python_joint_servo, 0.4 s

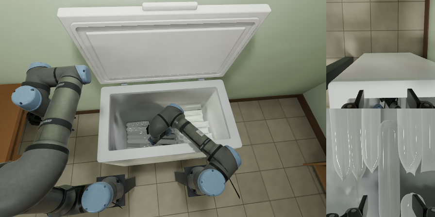R joints -54 -196 -73 -16 116 -48, 371 -9 107, -45 22 -86, 87 -12 -49, 64. L joints 93 -79 95 74 90 92, 351 409 910, 0 0 -100, 100 0 0, 64. Camera 78 1 1688, 38 -9 -92, -11 -99 5
right.servo_j([-0.947, -3.413, -1.282, -0.288, 2.032, -0.836])
right.gripper.move(0.064)
left.servo_j([1.617, -1.381, 1.665, 1.288, 1.574, 1.611])
left.gripper.move(0.064)

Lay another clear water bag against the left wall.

right.servo_j([-0.929, -3.468, -1.223, -0.281, 2.041, -0.824])
right.gripper.move(0.071)
